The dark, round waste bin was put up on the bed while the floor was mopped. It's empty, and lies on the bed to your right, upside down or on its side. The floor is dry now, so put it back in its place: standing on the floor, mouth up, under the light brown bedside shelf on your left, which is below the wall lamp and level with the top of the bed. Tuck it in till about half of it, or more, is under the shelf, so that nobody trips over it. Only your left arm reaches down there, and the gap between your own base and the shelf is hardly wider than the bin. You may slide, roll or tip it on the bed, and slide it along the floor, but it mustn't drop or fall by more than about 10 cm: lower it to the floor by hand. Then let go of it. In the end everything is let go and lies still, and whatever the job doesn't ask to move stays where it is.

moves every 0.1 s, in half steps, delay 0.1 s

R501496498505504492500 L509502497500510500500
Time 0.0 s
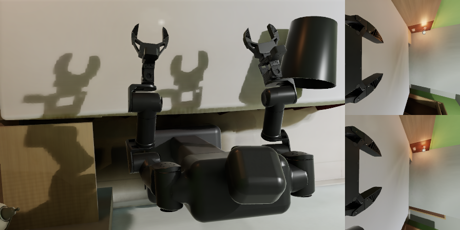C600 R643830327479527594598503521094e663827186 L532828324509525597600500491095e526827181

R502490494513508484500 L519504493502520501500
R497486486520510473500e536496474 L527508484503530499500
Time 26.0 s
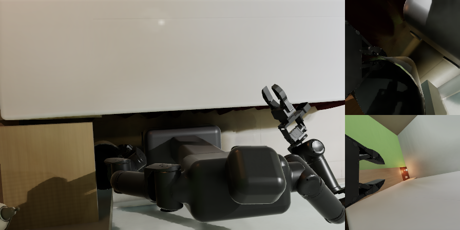C600 R652818259445497583475596487051e709778137 L497964173474596504426483435009e503819168

L461526494494544491493
L462516496494536494493
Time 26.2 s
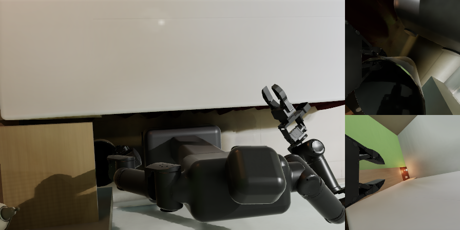C600 R652818259445497583475596487051e709778137 L494967172480598505415485449009e506821170

L469508499495524497493
L476502503498516499493
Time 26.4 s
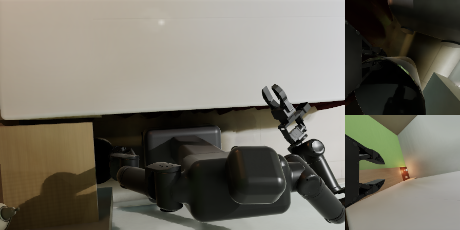C600 R652818259445497583475596487051e709778137 L491969172483598505410487459009e510823171

L486500503500510500493
L494500498
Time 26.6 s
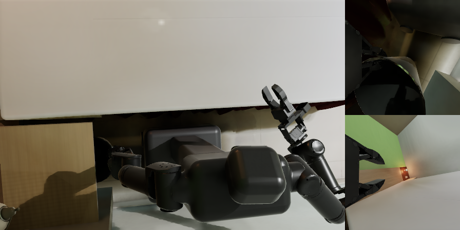C600 R652818259445497583475596487051e709778137 L489969172484599506408487462009e511823172

hold
hold
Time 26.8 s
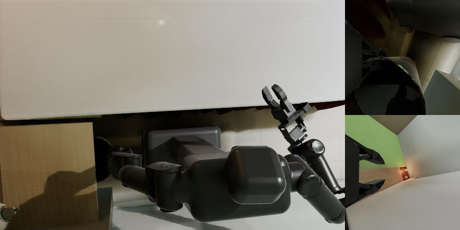C600 R652818259445497583475596487051e709778137 L489969172484599505408487463009e511823172

L496500499
L496500499
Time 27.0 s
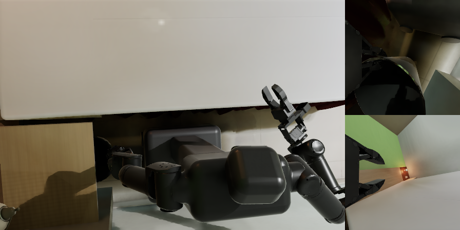C600 R652818259445497583475596487051e709778137 L489969172484598505408487463009e512824172

hold
hold
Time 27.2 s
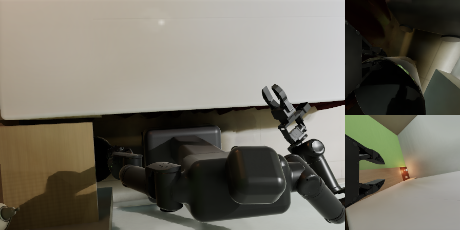C600 R652818259445497583475596487051e709778137 L489969172483598506408486464009e512824172

hold
L498500499500500500505
hold
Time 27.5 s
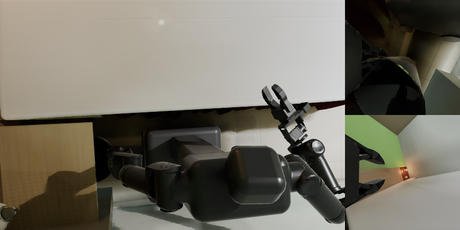C600 R652818259445497583475596487051e709778137 L489969172483598506408487464009e512824172

hold
hold
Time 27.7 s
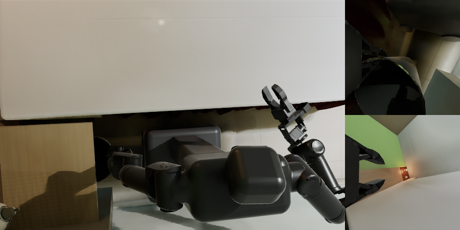C600 R652818259445497583475596487051e709778137 L488969172483598506408487464009e512824172

hold
L501500498500500500514
hold
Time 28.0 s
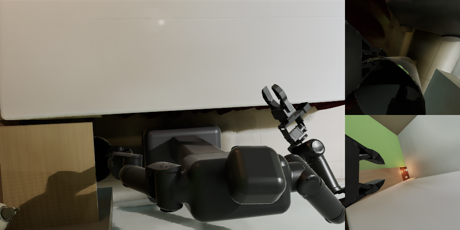C600 R652818259445497583475596487051e709778137 L488969172483598506408486464010e512824172

L503500499500500500496
L501500498500500500491
